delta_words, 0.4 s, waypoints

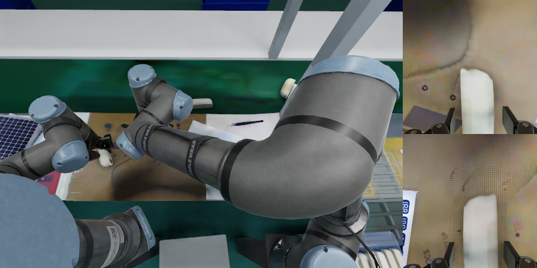R -174 736 338, -3 99 -16, -96 1 27, 58. L -381 734 272, 0 100 0, -94 0 -33, 58. Camera 774, 0 90 43, 100 0 0

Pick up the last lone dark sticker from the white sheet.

R up 44 tipaway 0 open 1 L left 1 up 46 away 1 tipaway 0 open 1
